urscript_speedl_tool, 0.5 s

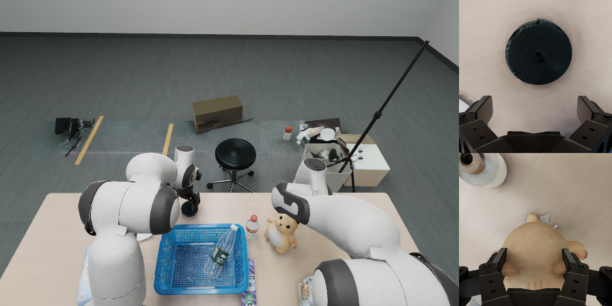R 286 917 501, 0 100 -1, 55 0 -84, 52. L -188 1028 604, -8 97 -23, 94 0 -34, 85. Camera 1110, 2 73 68, 100 -2 0

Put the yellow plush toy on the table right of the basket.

speedl(in_tool([-0.001, 0.001, 0.005, 0.00, -0.01, 0.00]), a=5) # right
rq_move(148) # right
speedl(in_tool([0.011, 0.012, 0.008, 0.00, 0.00, 0.00]), a=5) # left
rq_move(1) # left
